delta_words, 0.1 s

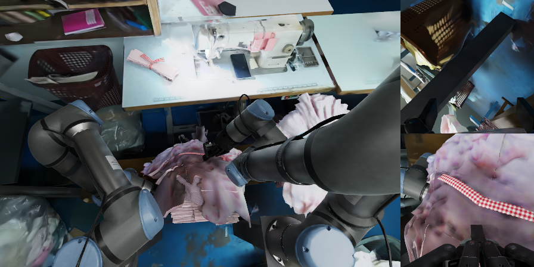R 44 769 215, -54 80 -27, 81 58 10, 1. L -68 1027 49, 82 46 -33, -7 66 75, 87. Camera 792, 3 92 38, 100 -3 0

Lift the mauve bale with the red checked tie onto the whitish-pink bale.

R up 1 near 8 close 1 L down 3 near 1 tipaway 1 open 1
